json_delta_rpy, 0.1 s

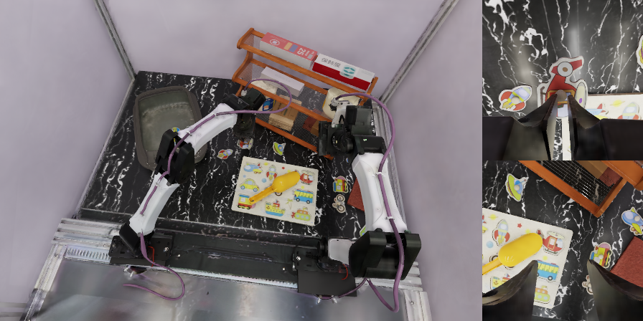R 320 -289 213, 63 11 -77, 15 -99 -2, 53. L 426 -17 77, 37 -10 -92, -14 -99 5, 12. Camera -165 -34 975, 48 3 -88, 6 -100 1

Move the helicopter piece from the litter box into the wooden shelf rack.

{"right": {"grip": 0.61}, "left": {"position": {"x": -0.2, "y": -0.1, "z": -8.9}, "rotation": {"roll": 0.4, "pitch": 0.5, "yaw": 0.0}, "grip": 0.00}}
